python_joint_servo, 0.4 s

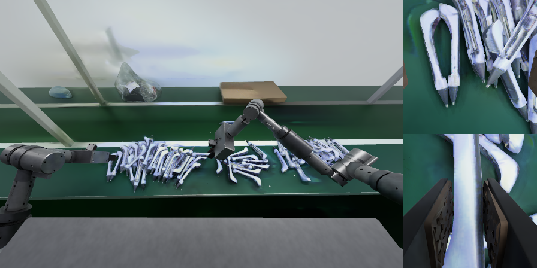R joints 140 -85 -113 -87 59 90 -30, 480 -46 129, 4 43 -90, 100 -8 0, 17. L joints 94 112 -85 -135 8 95 -11, 430 442 171, 53 2 -85, 0 -100 -2, 78. Torso joints 199. Base. Camera 84 1 695, 69 0 -73, 0 -100 0
right.servo_j([2.442, -1.491, -1.973, -1.517, 1.037, 1.573, -0.520])
right.gripper.move(0.017)
left.servo_j([1.646, 1.962, -1.487, -2.364, 0.138, 1.661, -0.200])
left.gripper.move(0.078)
torso.move(0.199)
base.move(0.000, 0.000, 0.000)

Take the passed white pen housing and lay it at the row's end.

right.servo_j([2.465, -1.484, -1.977, -1.499, 1.079, 1.591, -0.598])
right.gripper.move(0.013)
base.move(0.000, 0.000, 0.001)
